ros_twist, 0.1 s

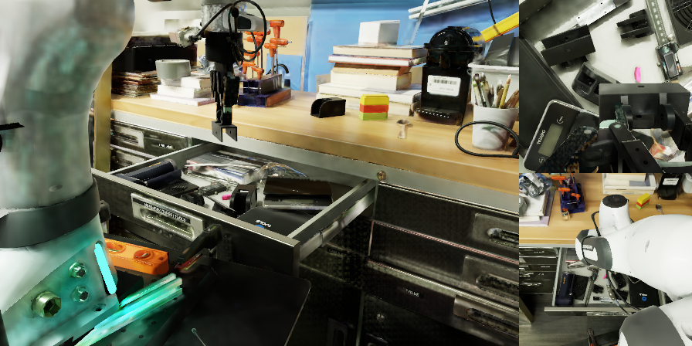R 444 5 394, -4 2 -100, 72 69 -2, 39. Camera -294 -398 584, 86 37 -35, 40 -92 0

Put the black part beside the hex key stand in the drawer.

twist: {linear: {x: -0.074, y: 0.052, z: -0.036}, angular: {x: -0.01, y: 0.01, z: 0.39}}
gripper: {position: 0.000}
